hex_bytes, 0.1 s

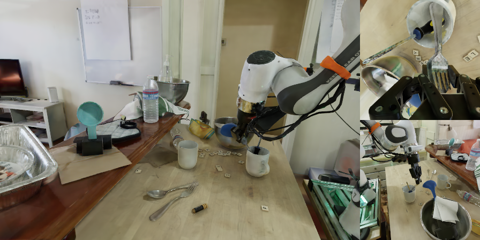R 253 313 737, 9 88 47, -77 36 -53, 40. Camera 458, 1 32 95, 100 -3 0

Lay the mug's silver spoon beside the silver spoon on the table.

7767F4778800800800FF6
